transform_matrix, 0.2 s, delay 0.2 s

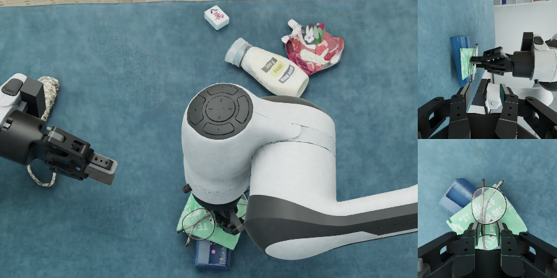R 393 -12 64, 1 0 -100, -86 -50 -1, 23. L 443 158 134, -34 -91 -24, -9 -22 97, 43. Camera 105 15 885, 45 -2 -89, -5 -100 0
right matrix: 0.504 -0.864 0.007 0.393 -0.864 -0.504 0.000 -0.012 0.003 -0.006 -1.000 0.064; gripper: 0.023
left matrix: 0.935 -0.087 -0.345 0.443 -0.355 -0.219 -0.909 0.158 0.003 0.972 -0.236 0.134; gripper: 0.043

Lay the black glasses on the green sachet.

right matrix: 0.505 -0.863 0.007 0.393 -0.863 -0.505 0.001 -0.011 0.003 -0.007 -1.000 0.064; gripper: 0.051
left matrix: 0.934 -0.087 -0.346 0.443 -0.356 -0.221 -0.908 0.158 0.003 0.971 -0.238 0.134; gripper: 0.042
